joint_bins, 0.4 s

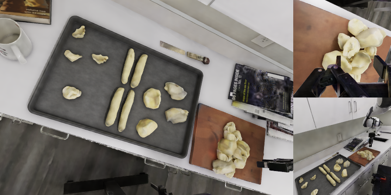R joints -52 29 -10 -104 18 110 -71, 307 -454 135, 1 41 -91, 3 91 41, 59. Camera 449 200 724, 19 -32 -93, -7 -95 32

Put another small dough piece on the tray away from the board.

127 129 128 129 128 128 127 172
